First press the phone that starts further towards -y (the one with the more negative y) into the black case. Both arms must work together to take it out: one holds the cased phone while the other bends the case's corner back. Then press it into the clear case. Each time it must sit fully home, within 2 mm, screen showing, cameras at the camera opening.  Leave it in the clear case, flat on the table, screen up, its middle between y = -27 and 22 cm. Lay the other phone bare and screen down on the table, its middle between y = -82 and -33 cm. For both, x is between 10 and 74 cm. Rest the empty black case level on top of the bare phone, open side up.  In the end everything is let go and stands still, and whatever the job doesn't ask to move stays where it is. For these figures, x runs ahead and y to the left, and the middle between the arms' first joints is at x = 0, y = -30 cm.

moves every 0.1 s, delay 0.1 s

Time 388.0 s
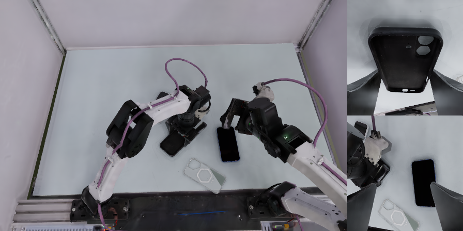C562 R551700355479563575594534498089 L503745356499600499573499431075

L500500499500501500513
hold
L501498501
hold
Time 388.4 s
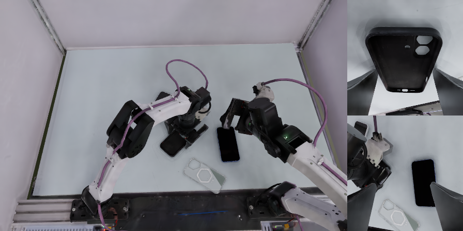C562 R551700355479563575594534498089 L503745356499600498572499430088

hold
hold
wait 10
R497503497499497498500 L500492500
R494506493498493496500 L500485500
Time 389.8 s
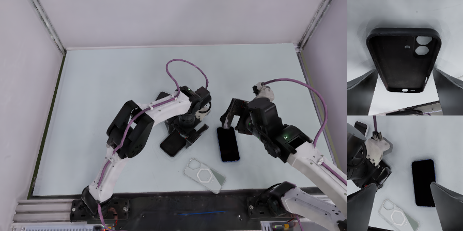C562 R551700355479563575594534498089 L504745356499600499572499430088

R489511486496487493500 L498471499500499500500
R485516481494482490500 L494459497500498500500
R488515483494484491500 L493463496
R489515483494484490500 L479466491502493499500
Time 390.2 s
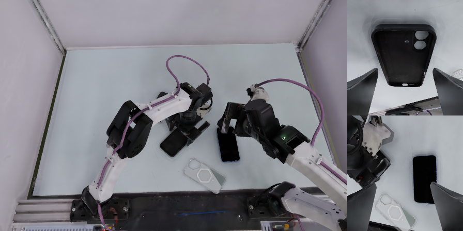C562 R548703352475567570596529507089 L504740357500600499572499430088

R489514483494484490500 L467468489504487498500
R488512483495484491500 L461472487504485497500
R487512483495483491500 L458474491506481496500
R487510483495482491500 L457481495508479496500
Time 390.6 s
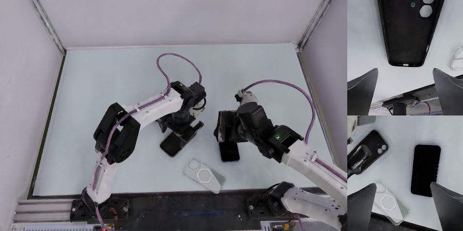C562 R545708347472574561596520520089 L495731351501600500577499437088

R488509484496483491500 L459488494507480497500
R487508483495483491500 L458489494507479497500
R486506484496482491500 L459488495508479497500
R486504486496483492500 L461489495508480497500
